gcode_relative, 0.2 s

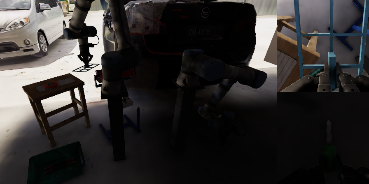R -93 -605 58, -2 -9 -100, -98 20 0, 20. L 441 444 638, -10 1 -99, -41 -91 4, 12. Camera -888 276 1096, 85 -18 -49, -20 -98 0

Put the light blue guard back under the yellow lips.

T1 G91 G1 X0.0 Y0.0 Z0.0 A0.0 B0.0 C0.0 S0.0
T2 G91 G1 X-18.0 Y-45.6 Z19.5 A-0.6 B2.1 C-9.6 S0.3
